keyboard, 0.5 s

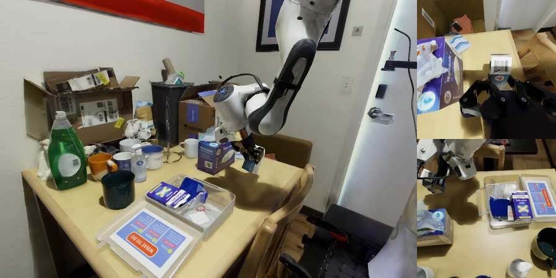R 192 341 769, 42 79 43, 70 2 -71, 51. Camera 451, 2 32 95, 100 -5 0

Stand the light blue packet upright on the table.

> d29 f24 w42 i6 l8 x21
